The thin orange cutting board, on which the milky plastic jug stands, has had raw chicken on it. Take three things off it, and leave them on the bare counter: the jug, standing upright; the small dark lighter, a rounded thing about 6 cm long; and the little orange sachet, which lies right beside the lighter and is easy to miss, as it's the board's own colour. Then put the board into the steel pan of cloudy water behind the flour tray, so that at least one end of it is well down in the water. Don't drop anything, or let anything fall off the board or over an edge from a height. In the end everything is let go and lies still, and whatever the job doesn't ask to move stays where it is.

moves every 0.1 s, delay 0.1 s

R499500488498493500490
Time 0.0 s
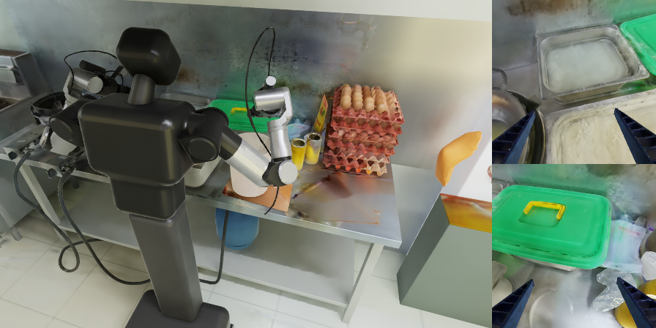C537 R520658549498558581600500502104e524659449 L369654590540555574587503450104e317660502

R498500477496485501490
R503500471496484501485
R503500471496485501489e512482474
R502501471495485501484e514477474
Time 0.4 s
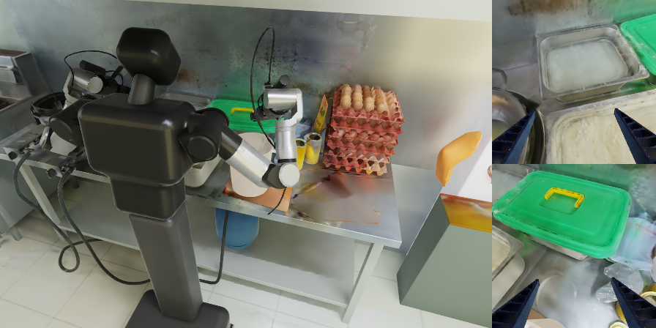C537 R518658539480562576597502523088e526657444 L369654590540555574587503450104e317660502

R503502471495485500489
R503501484497492501495
R502500486497493501490e507484487
R500500482497489500490e509479484
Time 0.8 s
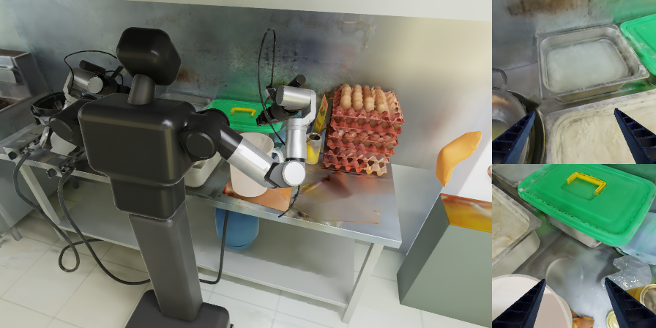C537 R518658530466566568591505541073e529651437 L369654590540555574587503450104e317660502

R503501482497490500494
R502501490498495501500
R501500493499496501490e504486490
R500500491499495500490e505483488
